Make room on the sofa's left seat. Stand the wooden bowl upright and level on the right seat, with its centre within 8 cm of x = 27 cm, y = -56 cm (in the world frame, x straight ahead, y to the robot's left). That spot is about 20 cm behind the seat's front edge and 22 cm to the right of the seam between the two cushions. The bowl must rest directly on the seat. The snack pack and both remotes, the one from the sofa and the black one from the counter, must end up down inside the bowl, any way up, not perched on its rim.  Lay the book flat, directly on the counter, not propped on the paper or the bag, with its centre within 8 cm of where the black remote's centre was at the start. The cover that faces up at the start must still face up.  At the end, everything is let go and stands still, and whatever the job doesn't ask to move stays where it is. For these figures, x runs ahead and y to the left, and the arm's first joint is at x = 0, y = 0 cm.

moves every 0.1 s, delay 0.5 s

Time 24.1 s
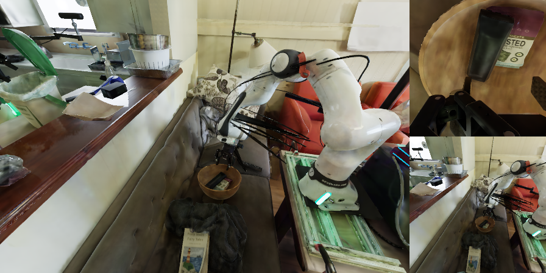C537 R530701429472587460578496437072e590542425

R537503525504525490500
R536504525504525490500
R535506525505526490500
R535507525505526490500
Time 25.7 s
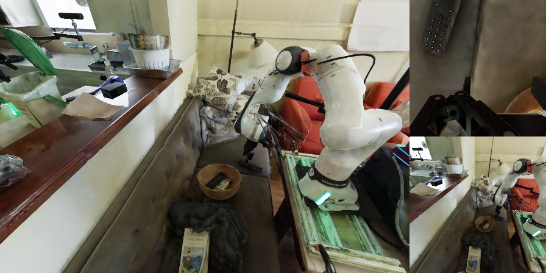C537 R573706453484598490494489401072e597539427

R515525517504511493500
R513523515504509494500
R510521514504508494500
R510520513504508495500
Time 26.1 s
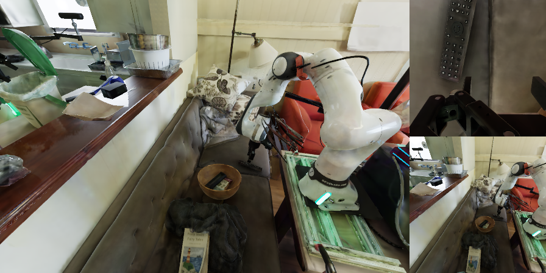C537 R582711458489599493477491403072e595543428

R510519512503508495500
R509519510503507495500
R508518509503506495500
R506517508503505496500
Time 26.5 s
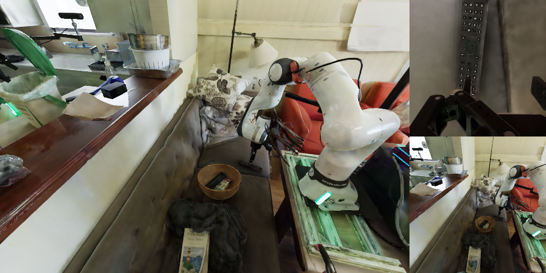C537 R587715462493600495466493406072e594548429

R505517508503505496500
R505516508502504497500
R504515506502503497500
R502513504502502497500
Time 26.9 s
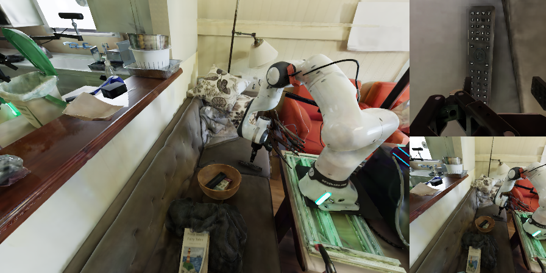C537 R591718464496600497459496409072e592551429

R500512502
R499511502
R498511502
R499511502
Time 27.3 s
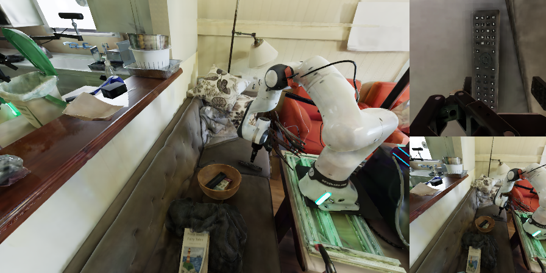C537 R593719466498600498455497411072e591552429

R499510502
R500508501
R501504502
R502501502
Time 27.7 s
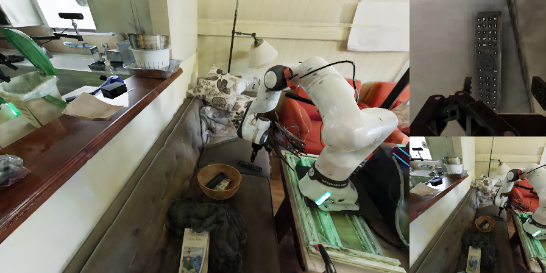C537 R593720466499600498454498411072e590553429

R502499502
R501498501
R501498500
R500498499
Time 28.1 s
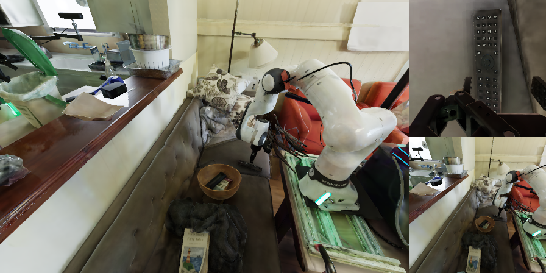C537 R592722466500600499454499411072e588556429

R500498499
R500498499
R500498499
R500498499
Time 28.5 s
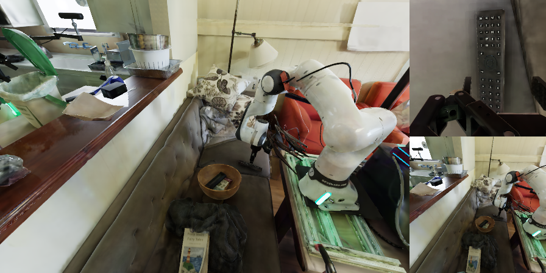C537 R593723467501600500453500411072e588557429

R500498499
R498513501
R496525504500498501500
R496531505
R495537505
R496538505
R496535505
R496527505
R496523505
R496520505
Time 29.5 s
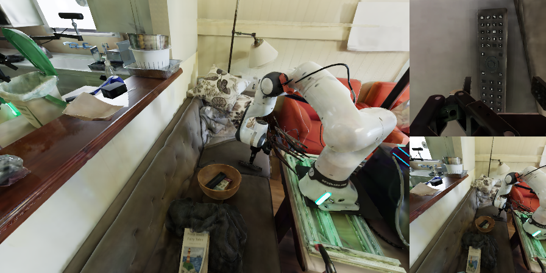C537 R593726467501600500454500411072e588560429

R496518505
R497518504
R497518503
R497518502
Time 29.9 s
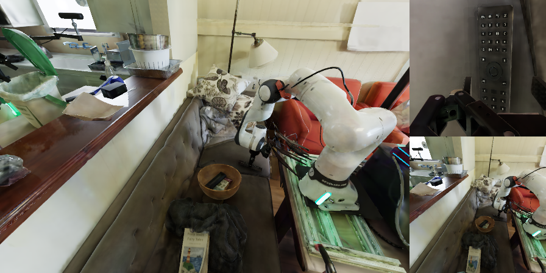C537 R592734467501600499454500411072e587568430

R497517502
R497514502
R497511502
R497509502
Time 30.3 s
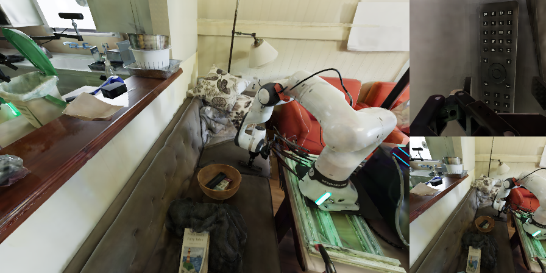C537 R592737468501600500454500411072e587571430

R497507502
R498506501
R499504500
R500502500
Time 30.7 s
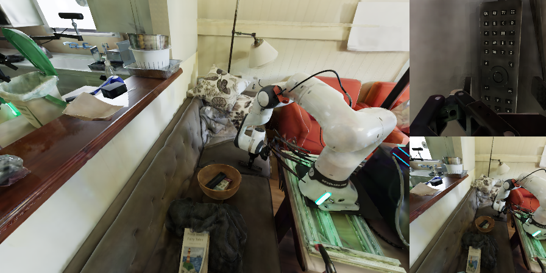C537 R592740468501600500454500411072e587574430

hold
hold
hold
hold
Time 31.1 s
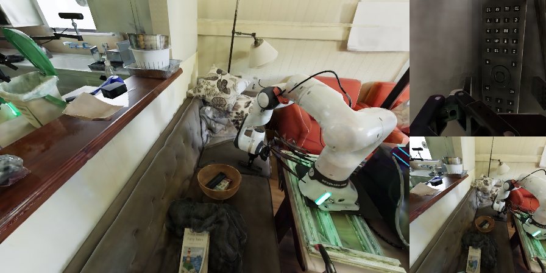C537 R592742469500600500456500410072e588576430

hold
hold
R500499499500499500460
R500499499499499500460
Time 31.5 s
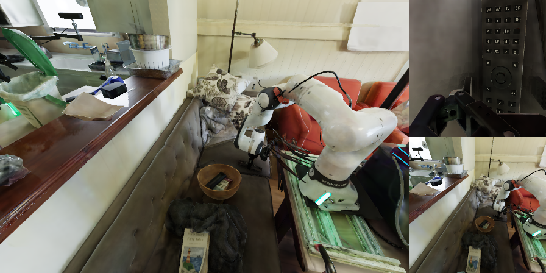C537 R592742469500600500455500411072e589576430

R500499499499499500460
R500499499499499500460
R501499499499500500460
R501499499499500500460
R501499499499500500460
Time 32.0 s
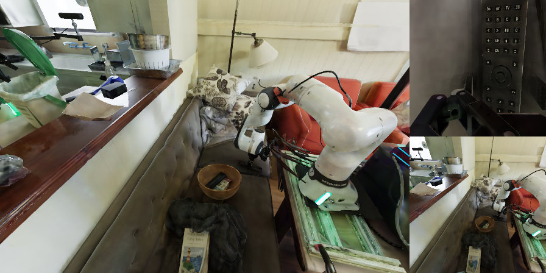C537 R591742469500600500455500411065e589576430

R501499499499500500460
hold
hold
hold
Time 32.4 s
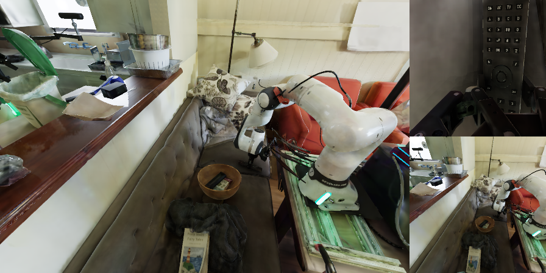C537 R591742469500600500455500411044e589576430

hold
R496476499500496499490
R492453499500493499490
R488431499500490500490
R486415498500489500490
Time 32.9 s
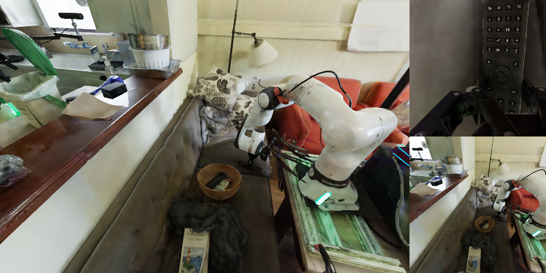C537 R591742469500600500455499411044e588576430

R482410490499487501490
R488432486499490501490
R486434480499489500490
R483446472499484500490
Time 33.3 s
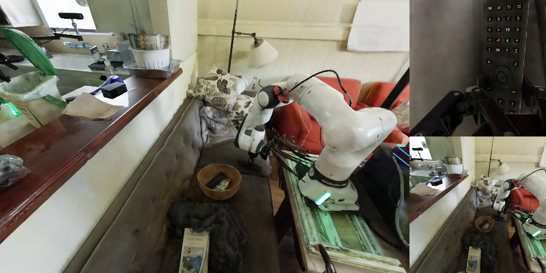C537 R591738470501600500458500409044e587571429

R477451468499478499490
R471461464499475500490
R469469462500474500490
R475477468500478500490
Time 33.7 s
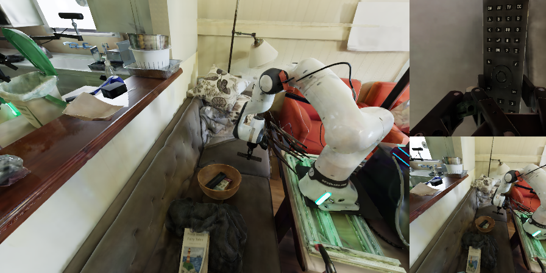C537 R585717470500600501466500406044e583552425

R475483470501479500490
R473487472502479501490
R472489473503479501490
R470490472503479501490
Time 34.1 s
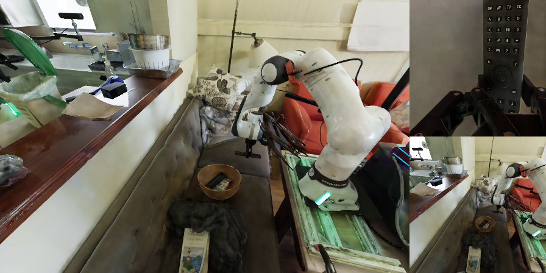C537 R578706462500600499483499401044e580541419

R469490471503478501490
R469490473504479501490
R468489473504478501490
R467489472504478501490
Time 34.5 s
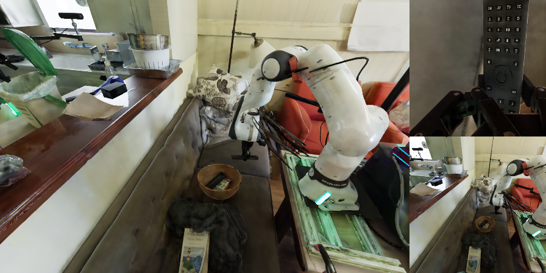C537 R570703451501600497502497400044e576536413

R468489474504479501490
R467489473503478502490
R466489473503478502490
R468490475503479502490
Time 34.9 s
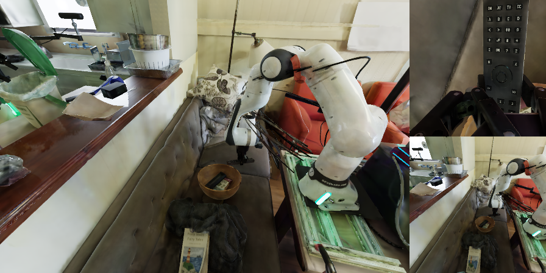C537 R561702441501600496521496402044e572535409

R467490474504479502490
R465490472504478502490
R466490474503479502490
R466494473503477502490
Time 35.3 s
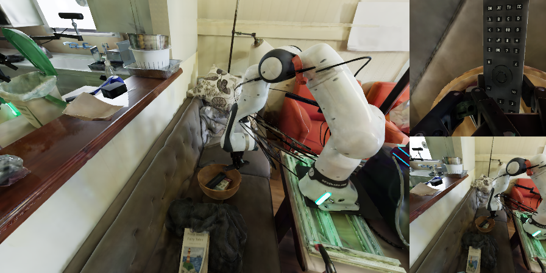C537 R551702431502600497539496408044e567534403

R466499474503474502490
R474500484503479502490
R480514491503486502490
R484527497503492502490
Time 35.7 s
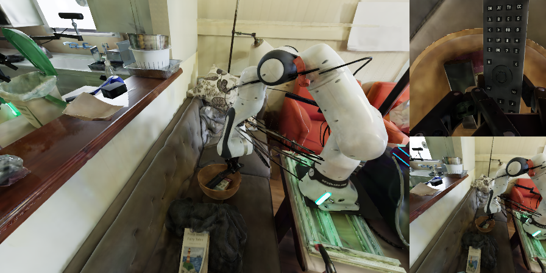C537 R542701421502600497556496417044e562533397

R487538504503495502490
R488543506503496503490
R488541507503497503490
R487531506503497504490
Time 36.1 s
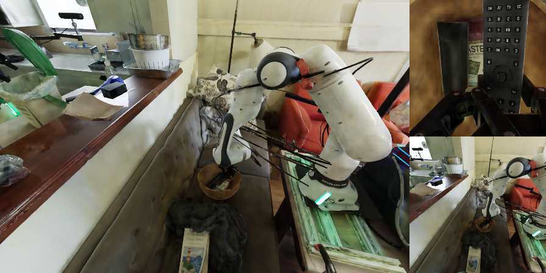C537 R534701411502600497571496430044e558534390

R486525507502497504490
R485520507502497504490
R485518507502498504490
R486516506502498505490
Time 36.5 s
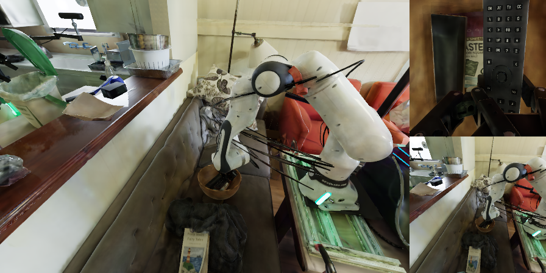C537 R534709410504600498573496432044e555540390

R487515506502498504490
R488515505501498504490
R488514506501498504490
R488514506502497504490
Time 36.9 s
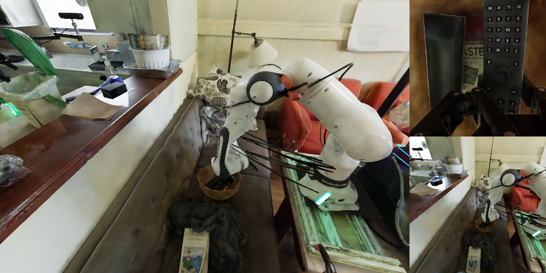C537 R534716410504600498574496432044e553548391

R488511505502497504490
R488508505502498504490
R488505505502498504490
R488504505502498504490
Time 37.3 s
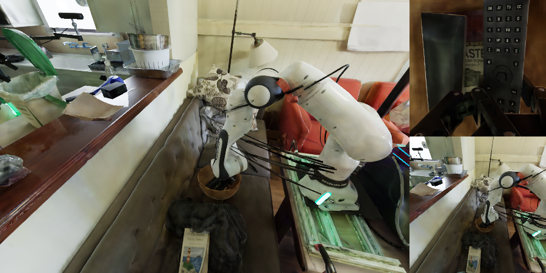C537 R534720410504600498573496432044e552551392

R489503505502498504490
R489503505501498504490
R491503503501498504490
R494503503
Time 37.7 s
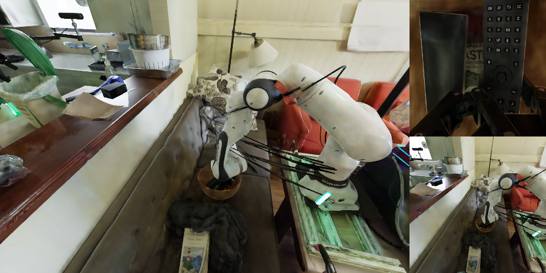C537 R533722410504600498574496432044e552553392

R497502502
hold
hold
R500499498
